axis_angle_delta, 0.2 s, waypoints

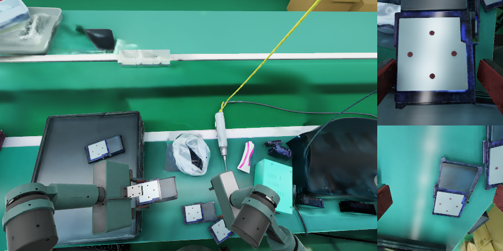R 419 -46 92, 1 18 -98, -97 -24 -5, 82. L 448 182 186, 7 -50 -86, -99 -14 0, 65. Camera 396 74 759, 42 -5 -91, -5 -100 4

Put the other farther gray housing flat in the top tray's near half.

right position: -2.7 3.1 -1.6; rotation: -0.01 0.34 -0.94 7.9; gripper: 8.3
left position: -0.5 6.5 0.4; rotation: 0.24 -0.03 0.97 2.0; gripper: 2.5
